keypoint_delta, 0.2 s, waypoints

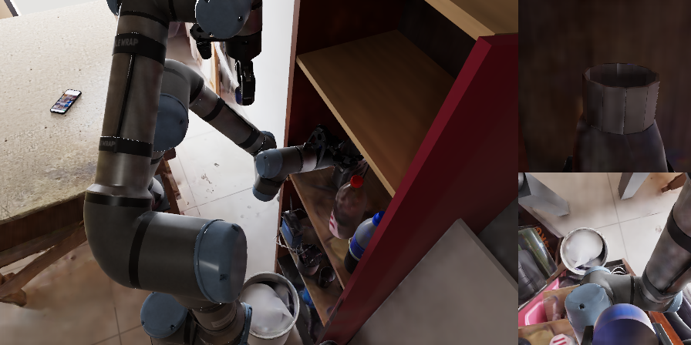R -35 547 639, 0 100 0, -17 0 99, 45. L 289 835 716, 89 26 37, 39 0 -92, 59. Camera 1194, 0 80 60, 100 0 0

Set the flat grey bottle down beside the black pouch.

R500500501492500539507499460 L499493501485500537516500463
